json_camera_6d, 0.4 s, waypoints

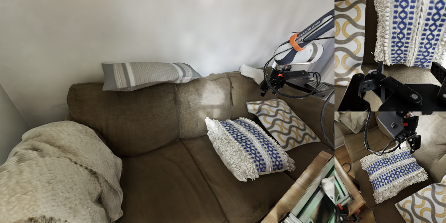R 633 -102 860, -1 81 59, -95 17 -25, 89. Camera 937, 6 -82 -57
{"arm": {"position": [0.633, -0.102, 0.860], "rotation": [0.302, 0.564, -0.768, -0.953, 0.169, -0.250], "gripper": 0.089}}

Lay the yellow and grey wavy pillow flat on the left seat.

{"arm": {"position": [0.742, -0.043, 0.954], "rotation": [0.273, 0.599, -0.753, -0.838, 0.533, 0.120], "gripper": 0.089}}
